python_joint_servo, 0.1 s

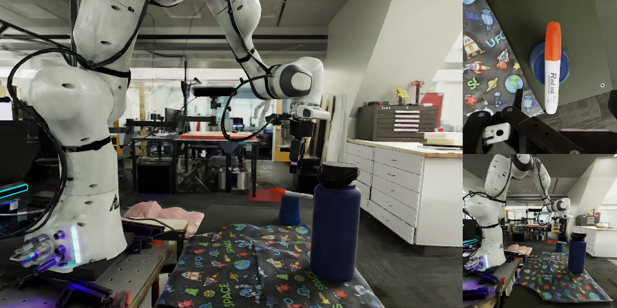R joints 8 17 24 -116 -5 130 53, 492 307 166, -8 3 -100, 32 95 0, 88. Camera 343 -540 318, -7 99 -12, 100 7 2
arm.servo_j([0.137, 0.305, 0.416, -2.029, -0.085, 2.265, 0.922])
arm.gripper.move(0.088)

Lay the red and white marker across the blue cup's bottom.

arm.servo_j([0.119, 0.249, 0.432, -2.046, -0.036, 2.211, 0.882])
